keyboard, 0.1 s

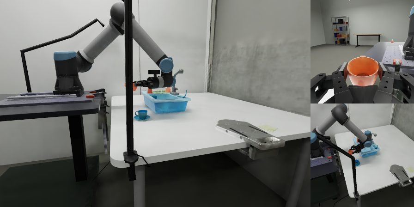R -120 86 853, -80 1 -60, -60 2 80, 53. Camera 290, 0 23 97, 100 -1 0

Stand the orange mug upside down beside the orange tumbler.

> d12 r2 w12 q8 x40
